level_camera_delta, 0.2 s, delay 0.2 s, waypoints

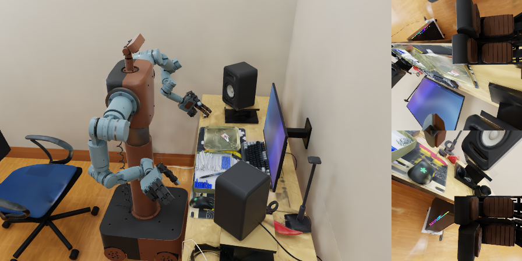R -106 1132 1154, 76 65 -7, 10 0 99, 145, tips -79 -43 124, -126 -204 92, -101 -217 86, -14 -82 62, 5 -92 53. L 37 1180 1970, 49 8 -87, 42 85 32, 142, tips -81 48 121, -116 207 90, -89 216 89, -12 82 60, 8 92 54. Camera 1272, 0 56 83, 100 0 0

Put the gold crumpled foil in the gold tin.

R500500500500500500500 L489501500499499499503t500501500i500499501r500500500l500500499
